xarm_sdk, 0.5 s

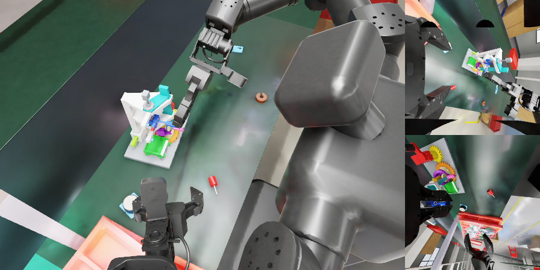R 388 -62 186, 11 71 -69, -14 70 70, 12. L 297 136 190, 40 -58 -71, -82 -57 0, 108. Camera 101 321 886, 25 -46 -85, -88 -47 0
right.set_servo_cartesian([388.4, -62.0, 186.1, 134.7, 10.4, -178.9])
right.set_gripper_position(98)
left.set_servo_cartesian([297.1, 136.2, 190.2, 179.8, -44.8, -54.8])
left.set_gripper_position(850)

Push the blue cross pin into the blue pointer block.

right.set_servo_cartesian([400.8, -60.2, 188.9, 134.8, 10.5, -179.0])
right.set_gripper_position(0)
left.set_servo_cartesian([297.0, 136.2, 190.1, 179.8, -44.9, -54.8])
left.set_gripper_position(849)
